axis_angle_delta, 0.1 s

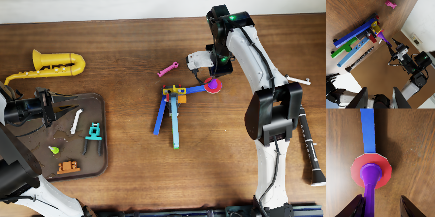R 456 -152 101, 3 1 -100, 99 11 3, 36. L 333 278 181, 32 -87 -37, 78 2 63, 25. Camera 27 35 890, 36 -1 -93, -4 -100 0

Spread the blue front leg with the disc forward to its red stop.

right position: 2.0 0.7 -0.4; rotation: -0.05 -0.21 0.98 14.4; gripper: 3.6
left rotation: 0.03 -0.58 0.82 0.1; gripper: 2.5
